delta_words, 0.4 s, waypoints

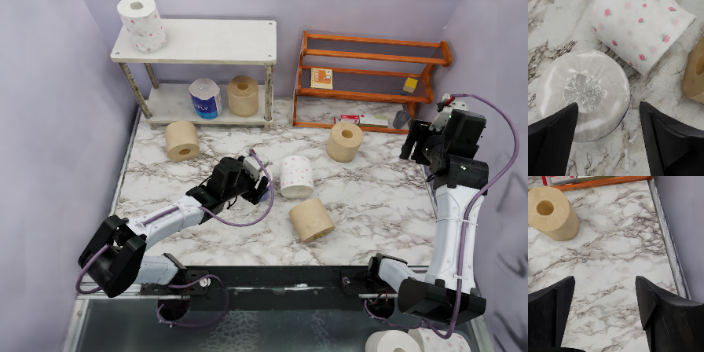R 414 655 450, 19 59 79, 97 0 -23, 65. L -14 834 442, 64 48 60, 69 -2 -72, 64. Camera 958, 0 87 49, 100 0 0

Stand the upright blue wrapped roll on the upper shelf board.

R up 1 away 1 tipaway 0 close 1 L right 7 up 15 away 6 tipaway 2 cw 1 tipright 1 close 1
